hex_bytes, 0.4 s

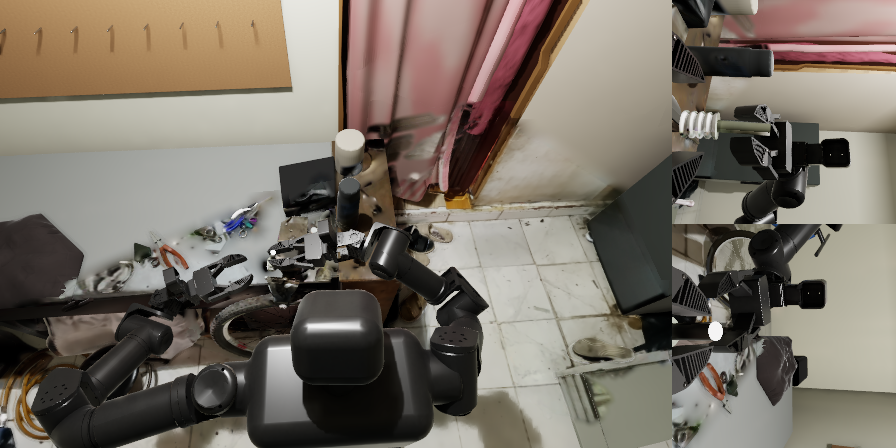R -176 915 414, -98 16 -10, -9 2 100, 24. L -250 945 395, 91 -6 41, 41 -2 -91, 55. Camera 1175, 0 87 49, 100 0 0

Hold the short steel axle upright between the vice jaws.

7917EF7DE74074B82FFFF7E48147AE85570F7F7B3C
